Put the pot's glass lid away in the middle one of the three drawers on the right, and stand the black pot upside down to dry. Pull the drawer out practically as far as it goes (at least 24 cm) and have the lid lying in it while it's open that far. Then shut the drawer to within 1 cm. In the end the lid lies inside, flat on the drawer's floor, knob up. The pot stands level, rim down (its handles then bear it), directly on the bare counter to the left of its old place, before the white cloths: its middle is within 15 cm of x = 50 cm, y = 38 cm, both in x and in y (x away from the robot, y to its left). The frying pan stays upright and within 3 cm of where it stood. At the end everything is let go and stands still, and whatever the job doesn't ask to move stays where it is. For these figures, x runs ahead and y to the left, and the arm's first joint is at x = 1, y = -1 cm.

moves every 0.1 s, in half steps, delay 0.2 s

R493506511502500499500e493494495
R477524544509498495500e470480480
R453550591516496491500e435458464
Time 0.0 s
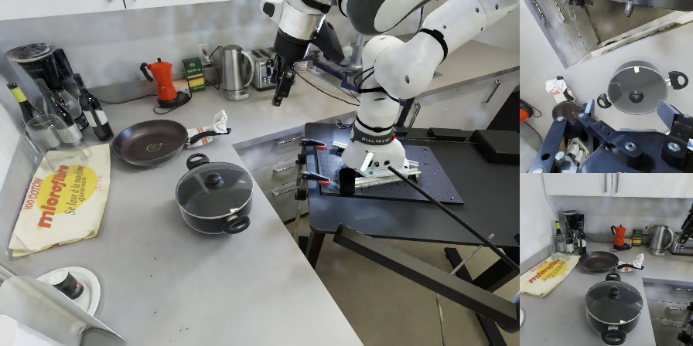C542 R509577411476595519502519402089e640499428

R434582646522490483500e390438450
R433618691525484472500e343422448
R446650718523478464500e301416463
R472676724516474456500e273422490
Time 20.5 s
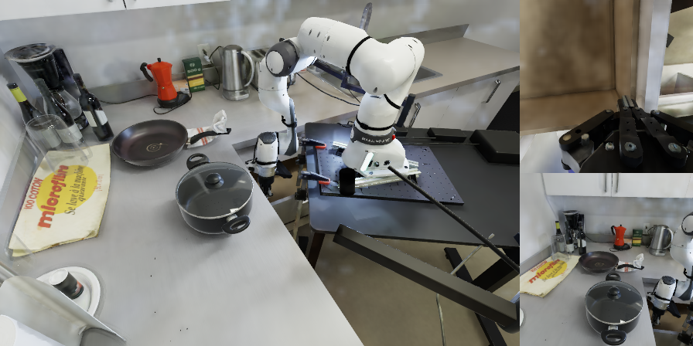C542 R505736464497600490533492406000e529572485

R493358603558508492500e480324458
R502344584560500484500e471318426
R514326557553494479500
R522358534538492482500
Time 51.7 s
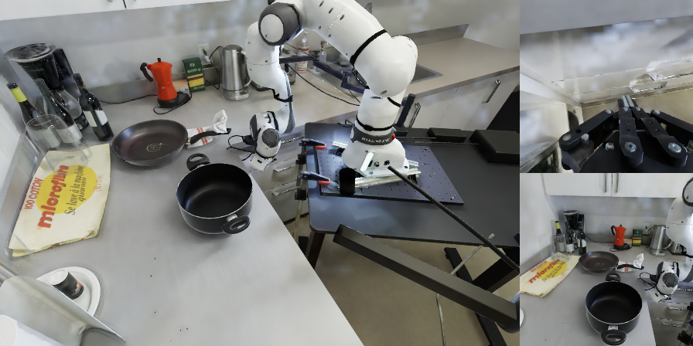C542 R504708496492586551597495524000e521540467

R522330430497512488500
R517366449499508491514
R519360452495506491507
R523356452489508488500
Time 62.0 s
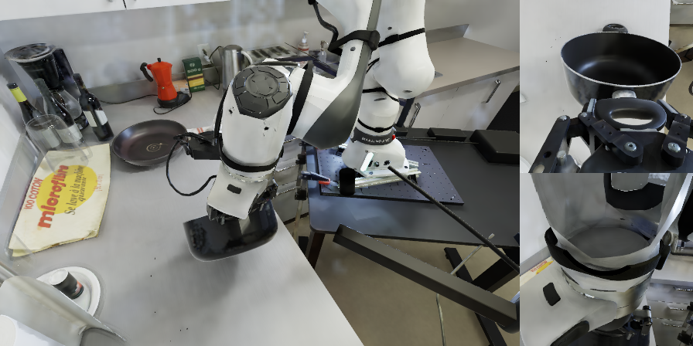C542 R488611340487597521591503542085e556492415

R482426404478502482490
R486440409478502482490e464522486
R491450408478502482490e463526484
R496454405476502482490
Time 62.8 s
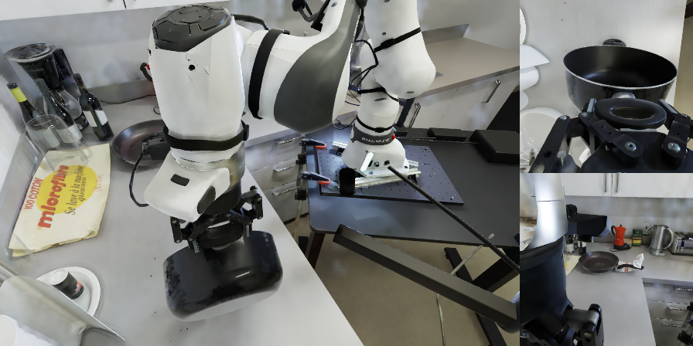C542 R484599313498600498594502535085e547499411

R498462388468502484490
R497462386466502485490
R497464391467502487490
R498466416475502489490
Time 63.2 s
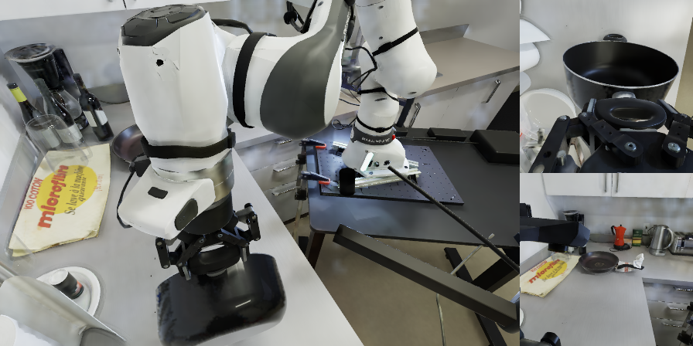C542 R484597299504599486594501533085e542503409

R499464427478502490490
R499464434478502490490
R500462436479502491490
R501462442481502490490
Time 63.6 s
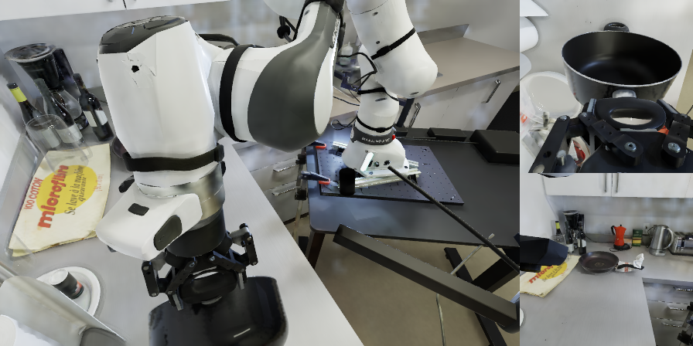C542 R483597290507597477595501532085e538508406

R501462449482502492490
R501462453484500493490
R501462458485500495490
R501460458485500495490
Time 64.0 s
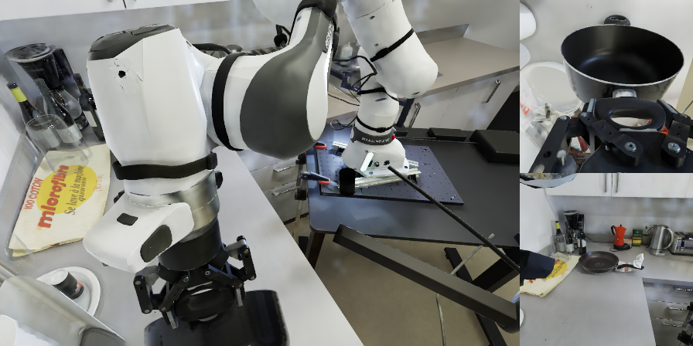C542 R483597284509595472595501531085e536510405

R502460460485500495490
R501460462487502494490
R501462469487500494490
R501462474490500494490
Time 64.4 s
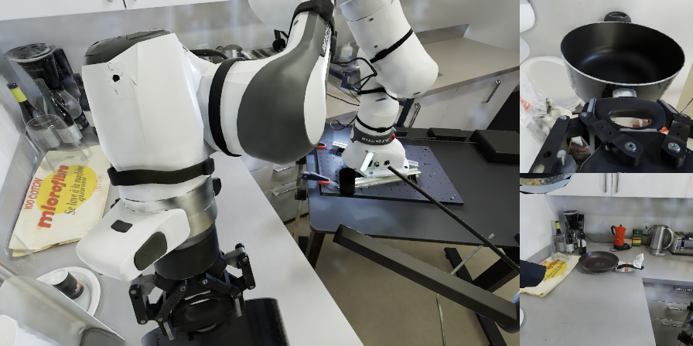C542 R483597281509595469595501531085e535512404

R501462478491500496490
R502462480491500496490
R502462483491500496490
R502462483491500496490
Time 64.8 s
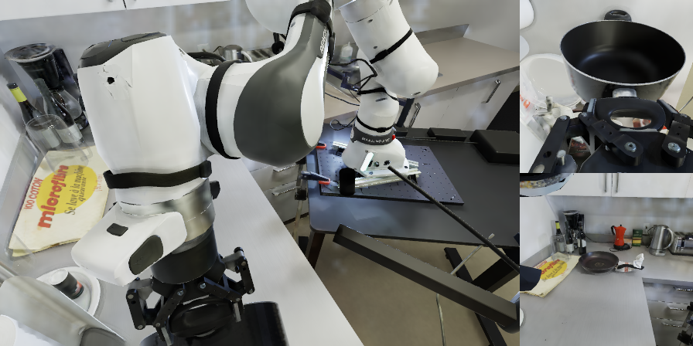C542 R483597280510594468595500530085e535512403

R501466486492500498490
R499476491
R500486500
R499496505
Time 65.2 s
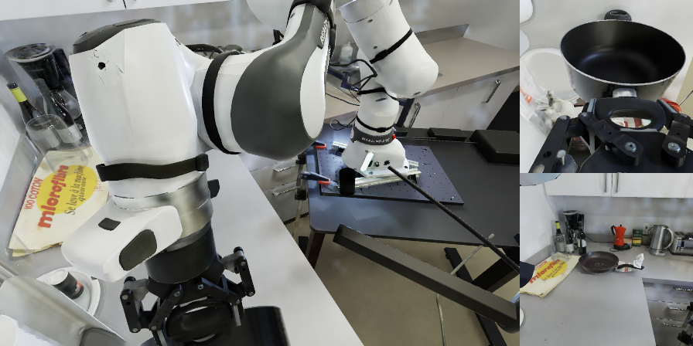C542 R483592277511593464596500529085e535512403

R500500507
R500502507
R501502506
R503502505
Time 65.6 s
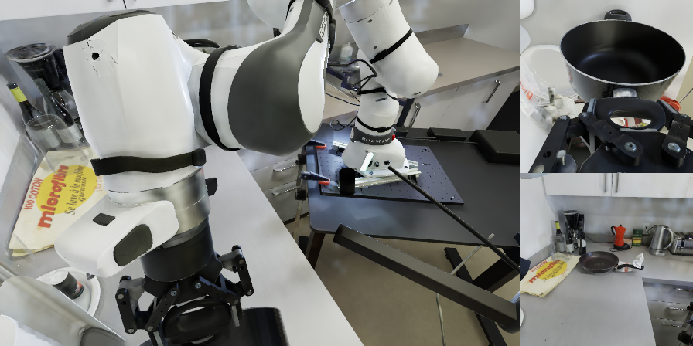C542 R483592277511593464595500530085e535512403

R505502504
R505502504
R505502504
R503500505
R502500503
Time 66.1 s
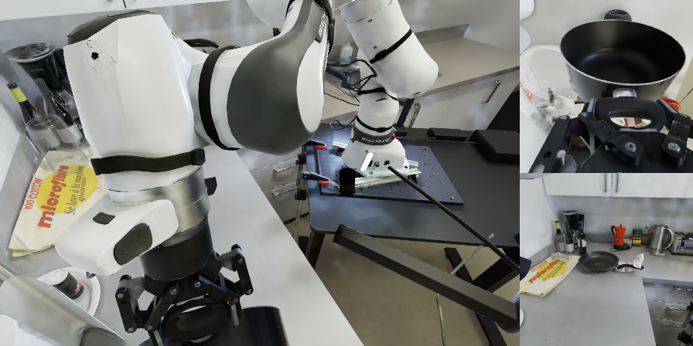C542 R483592277511593464595500530085e535512404

hold
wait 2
R491504528489500497490
R481512555477500492490
R474516571472500491490
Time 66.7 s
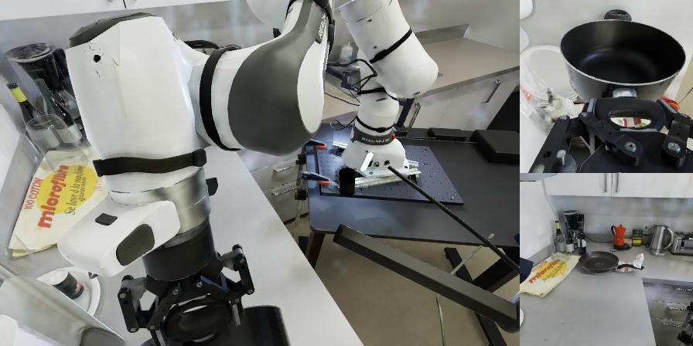C542 R483592278512592463595500530085e534512406

R469520587470500492490
R471520590467500491490
R479514584465500492490
R482510584468500493490
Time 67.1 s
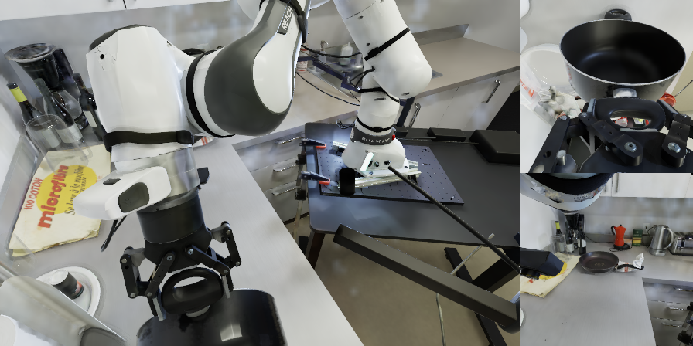C542 R478594289517584449595499530085e531510418

R482510582468500493490
R483508574471500494490
R489506548477498492490
R490504536484498496490
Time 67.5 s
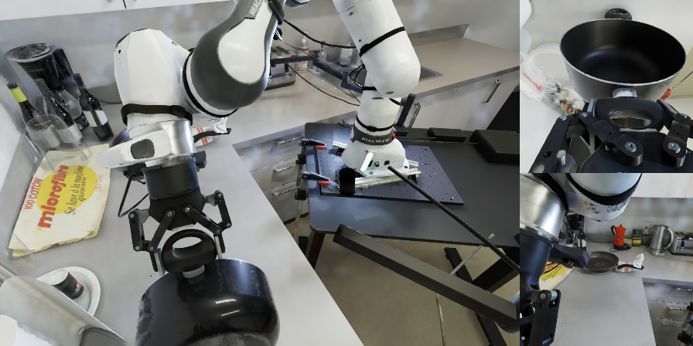C542 R474594304520576438595500530085e530510433

R491500524489498497490
R491500521492498498490
R490498519495498499490
R490498519
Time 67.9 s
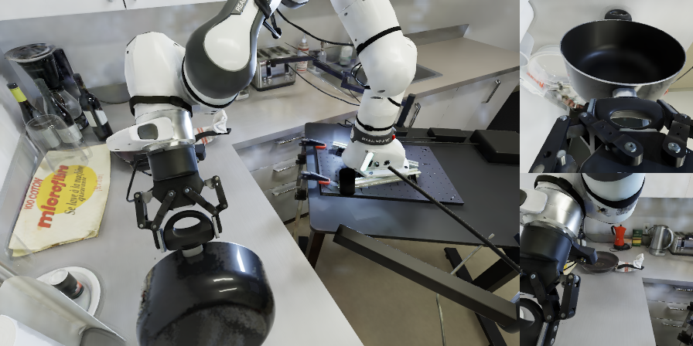C542 R473595311521572434595500530085e530511441

R491498517
R492496514
R494496513
R494496513
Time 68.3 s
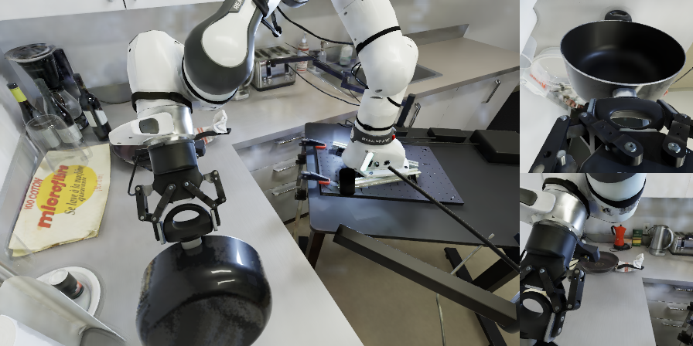C542 R471595315520572434596500529085e530511443

R495496515
R496496509
R498496504
R498496501
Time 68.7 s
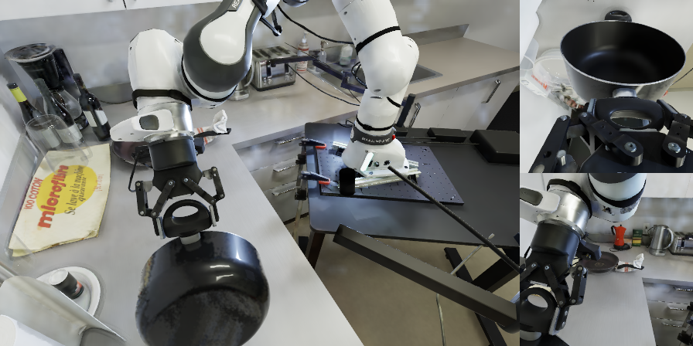C542 R470595317520572433596501529085e531510445

R499496498
R501496497
R498496497
R498496497
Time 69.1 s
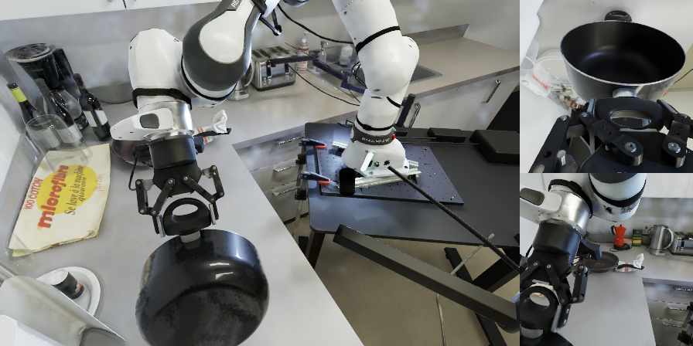C542 R471595317520572434596501530085e531510445

R497496495
R497496495
R499496494
R499498494
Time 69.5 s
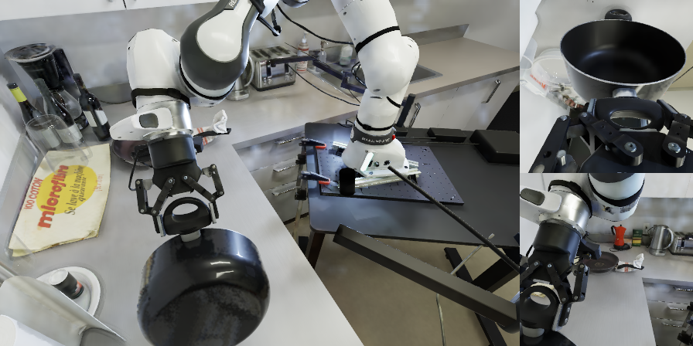C542 R470595318522571433595500531085e530511446

R500498496
hold
hold
hold
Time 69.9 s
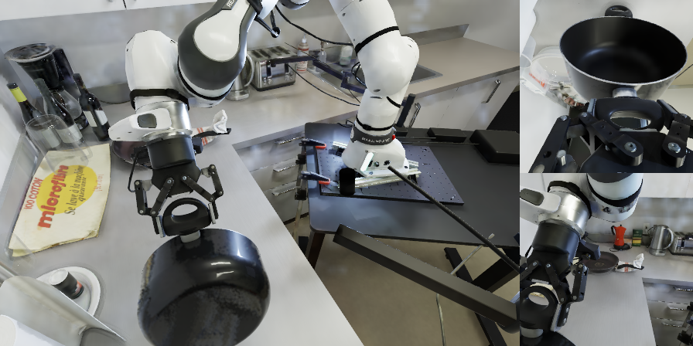C542 R471595317522570432595499531085e530512446

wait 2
R488512528
R481522555
R475534581
R480534574
R483542579
R487550581
